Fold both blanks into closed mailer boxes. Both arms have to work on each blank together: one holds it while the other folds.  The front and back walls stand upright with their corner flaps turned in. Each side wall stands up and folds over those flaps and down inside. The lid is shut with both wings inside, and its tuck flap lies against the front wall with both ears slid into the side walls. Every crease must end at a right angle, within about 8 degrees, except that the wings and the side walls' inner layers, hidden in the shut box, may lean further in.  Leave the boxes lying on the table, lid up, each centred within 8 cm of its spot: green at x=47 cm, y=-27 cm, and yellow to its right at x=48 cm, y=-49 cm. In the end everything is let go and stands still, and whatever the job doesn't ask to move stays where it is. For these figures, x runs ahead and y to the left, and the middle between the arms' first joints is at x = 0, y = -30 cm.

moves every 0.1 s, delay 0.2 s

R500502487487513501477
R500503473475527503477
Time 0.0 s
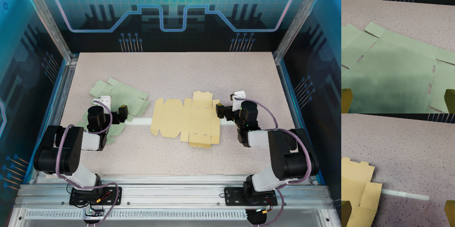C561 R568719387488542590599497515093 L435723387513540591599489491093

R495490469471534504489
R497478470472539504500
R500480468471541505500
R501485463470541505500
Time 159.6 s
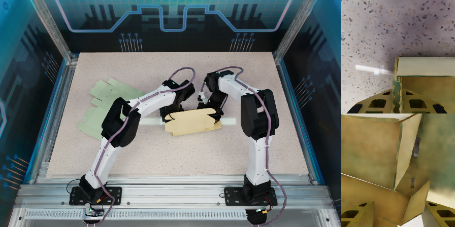C561 R536729366467589469592538511045 L500734372495600507599504516006

R490497506502500503500
R498493509504501504500
R505489512506501504500
R510478516509502507500
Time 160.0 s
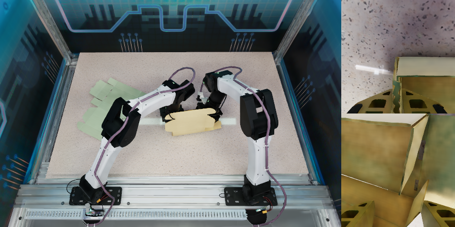C561 R535729366466589469592538511045 L500734372495600507599504516006

R514466519513503510500
R528471527516504514510
R539480533518503517510
R550494534517504517505
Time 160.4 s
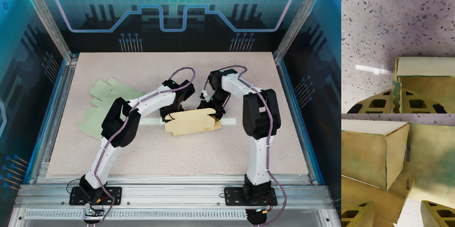C561 R540726370461589475590542508049 L500734372495600507599504516006

R553505531514503516500
R532505519510500512500
R510505509507497508500
R495501504505495505500
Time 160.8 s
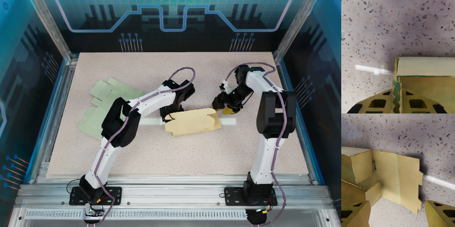C561 R560726380448585491585553504054 L500734372495600507599504516006

R491498502504495504500
R492499501504496503500
R493499501503497503500
R494499501503498502500
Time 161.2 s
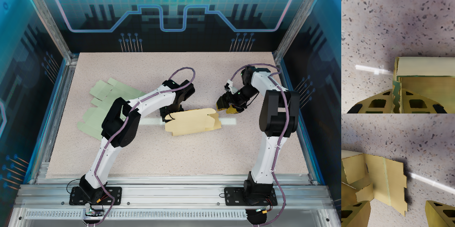C561 R560726380446584492583555507054 L500734372495600507599504516006

R497500500
hold
hold
hold
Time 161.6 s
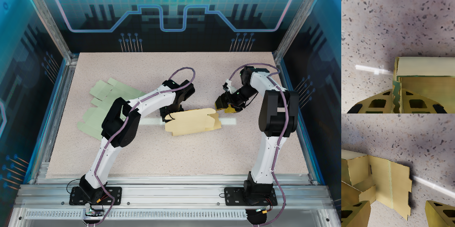C561 R559726381444583492582556510054 L500734372495600507599504516006

hold
R500498500
R500498500
R500498500
R500498500
R500497500
R486494490496499495492
R471491481492498489492
R458487473490496485500
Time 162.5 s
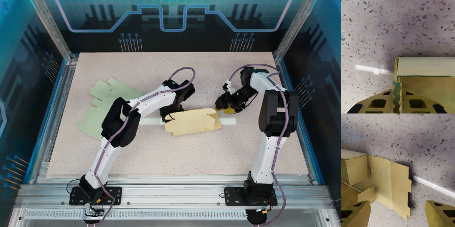C561 R558727380444583492582556510051 L500734372495600507599504516006

R455484469489496483500
R472493475490498485500
R488502484491500487500
R497510490492501489500
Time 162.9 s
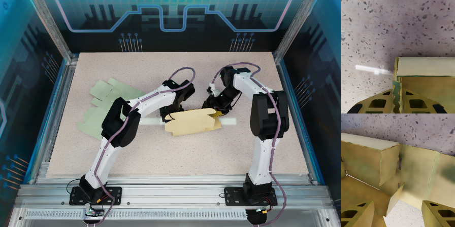C561 R540725371455587479586549516047 L500734372495600507599504516006

R499515491491501489500
R500514493492500491500
R501512495493500492500
R506508499495502494500
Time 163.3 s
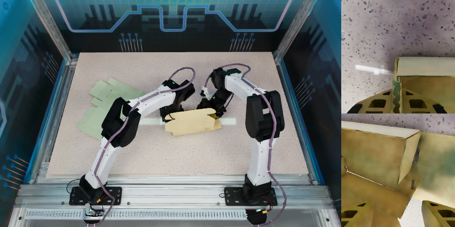C561 R537726369459588476588545515047 L500734372495600507599504516006

R507505501496502494500
R499505500496502494500
R492506498496502494500
R488506496496502495500
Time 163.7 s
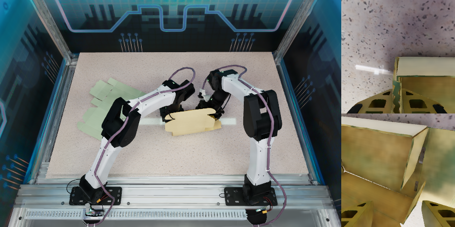C561 R536727368461588474589544514047 L500734372495600507599504516006

R487505495497501496500
R493505498498501497500
R498505501498502497500
R501505503499502497500
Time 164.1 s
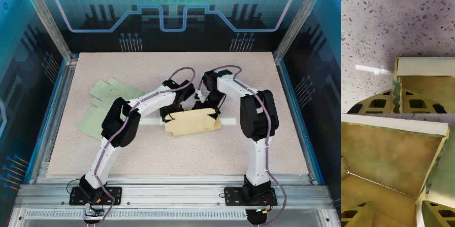C561 R532727367462588472589543514047 L500734372495600507599504516006

R501505503
R510501506501501498500
R519497510503502499500
R524485514506503501500
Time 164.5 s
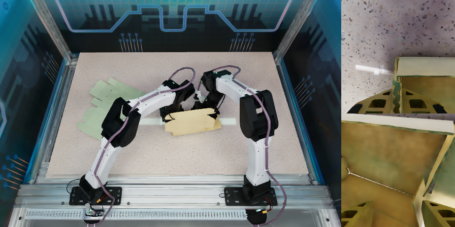C561 R532727366463588472590542513047 L500734372495600507599504516006

R528474517509505504500
R521475513509502504500
R511477508508500503500
R516489510508499506484
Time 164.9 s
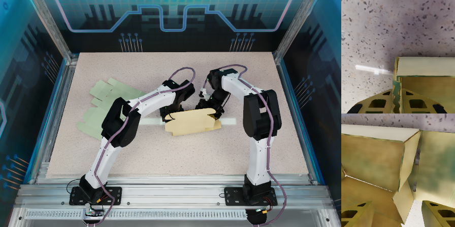C561 R538725371460589477590543508047 L500734372495600507599504516006

R527499515508499508484
R538505521509501511492
R544509524509502512500
R541513523509501512500
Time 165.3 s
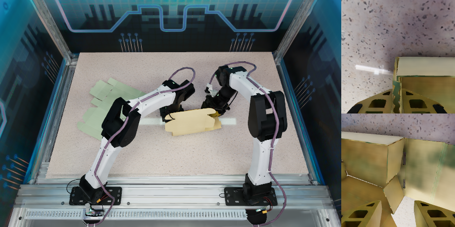C561 R544724373456588482588546510031 L500734372495600507599504516006

R537518522508500512500
R521522515506499509500
R506521509505498506500
R495518505504497504500
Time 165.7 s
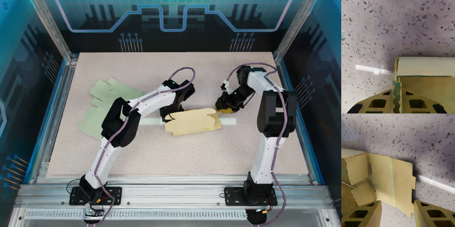C561 R560728381447584491584553507031 L500734372495600507599504516006

R491519500502497504500
R492516499501498504500
R494513497500498503500
R495508499501498503500
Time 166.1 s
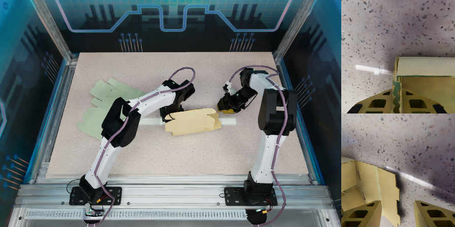C561 R560732382446584493584554509031 L500734372495600507599504516006

R495507499500498503500
R490507498500499503500
R485506497500499503500
R482505495
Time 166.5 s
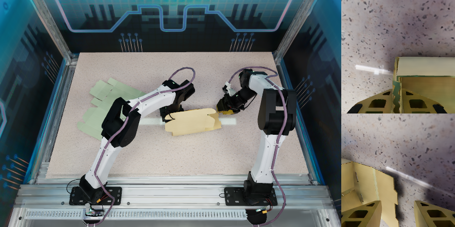C561 R559732382446584493583554509031 L500734372495600507599504516006

R481503496
R487501498
R493498500
R496495500
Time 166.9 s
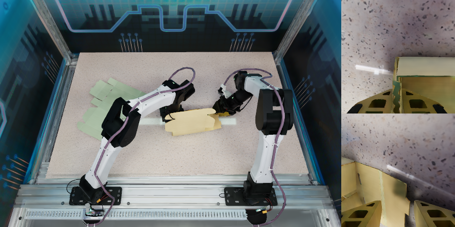C561 R555734380445583491583555512031 L500734372495600507599504516006

R495492499
R493490499501501500500
R490488499501501498500
R487489499502501498500
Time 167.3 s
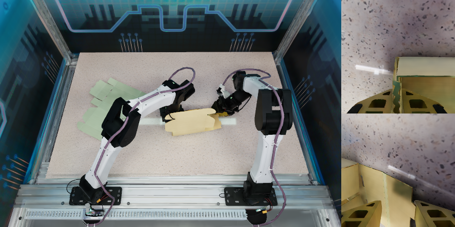C561 R553734380445583491582556511031 L500734372495600507599504516006

R487489500503502497500
R488490501503502497500
R489492501504502497500
R494493502504502498500
